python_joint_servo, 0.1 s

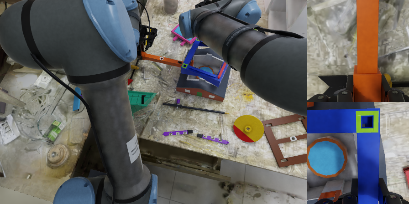R joints -61 -131 -79 -60 90 -47, 691 -29 164, 0 -1 -100, 97 -26 0, 23. L joints -74 -129 -98 -42 90 110, 645 308 82, 0 0 -100, -100 9 0, 29. Camera 91 7 885, 36 21 -91, 23 -96 -13
right.servo_j([-1.066, -2.294, -1.381, -1.046, 1.573, -0.814])
right.gripper.move(0.023)
left.servo_j([-1.292, -2.258, -1.718, -0.730, 1.570, 1.920])
left.gripper.move(0.029)

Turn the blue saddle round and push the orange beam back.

right.servo_j([-1.062, -2.298, -1.377, -1.046, 1.572, -0.855])
right.gripper.move(0.000)
left.gripper.move(0.000)
